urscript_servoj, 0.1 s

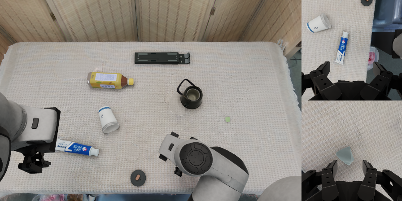R joints 30 -13 -20 -174 -46 165 -47, 294 -161 78, 14 -9 -99, 83 -53 17, 50. L joints -1 -41 0 -155 0 111 45, 318 239 303, -3 0 -100, -100 2 3, 85. Camera 197 -29 856, 39 -3 -92, -7 -100 0
servoj([0.5222, -0.2222, -0.3435, -3.0391, -0.8112, 2.8774, -0.8269]) # right
rq_move(105) # right
servoj([-0.0165, -0.7243, -0.0070, -2.6999, -0.0079, 1.9431, 0.7802]) # left
rq_move(0) # left

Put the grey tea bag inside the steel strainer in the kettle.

servoj([0.4761, -0.1121, -0.3108, -3.0042, -0.9155, 2.9457, -0.6949]) # right
